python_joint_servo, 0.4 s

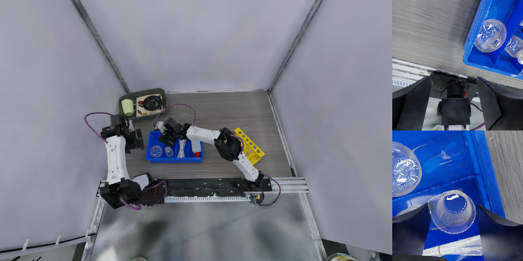R joints 59 133 107 -22 -8 -9, 283 205 65, 22 64 -73, 95 -32 0, 66. L joints 17 64 66 -76 0 0, 171 358 188, 25 8 -96, 29 -96 0, 67. Camera -165 6 966, 50 2 -87, -1 -100 -3
right.servo_j([1.031, 2.317, 1.868, -0.387, -0.140, -0.163])
right.gripper.move(0.066)
left.servo_j([0.304, 1.117, 1.150, -1.330, 0.000, 0.007])
left.gripper.move(0.067)

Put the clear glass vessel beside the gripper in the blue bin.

right.servo_j([1.031, 2.291, 2.137, -0.678, -0.145, -0.159])
right.gripper.move(0.065)
